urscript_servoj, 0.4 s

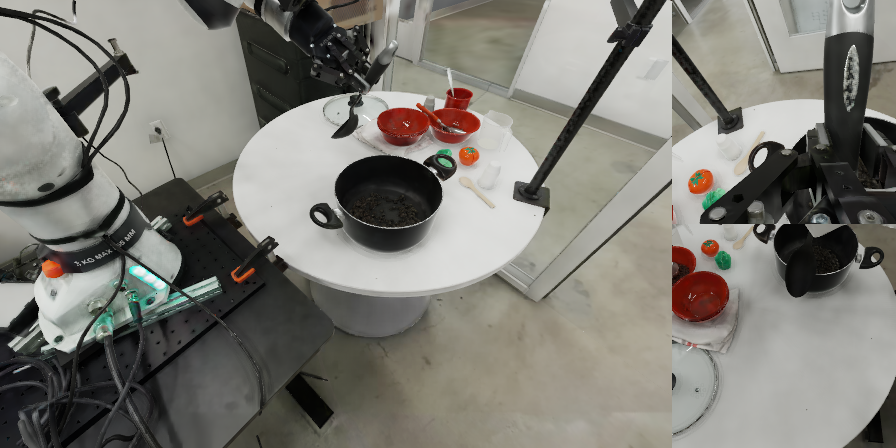R joints 3 1 6 -140 -73 113 -25, 486 -119 318, 18 -85 -49, -96 -5 -27, 26. Camera 62 -463 550, 45 48 -76, 70 -71 -4
servoj([0.0520, 0.0171, 0.1125, -2.4475, -1.2683, 1.9783, -0.4290])
rq_move(179)

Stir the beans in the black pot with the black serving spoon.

servoj([-0.0113, -0.0877, 0.0602, -2.5979, -1.5765, 1.9256, -0.4471])
rq_move(255)
